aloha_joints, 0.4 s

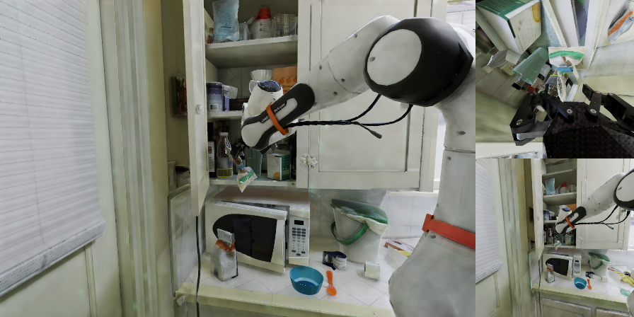R joints -19 -2 13 -113 -19 162 -15, 723 -74 486, 76 -20 -62, -18 85 -49, 84. Camera -71 434 560, 85 -52 -10, -53 -85 -1
[-0.336, -0.039, 0.234, -1.969, -0.332, 2.827, -0.257, 0.94]

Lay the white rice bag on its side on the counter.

[-0.336, 0.032, 0.228, -1.918, -0.139, 2.845, -0.424, 0.74]
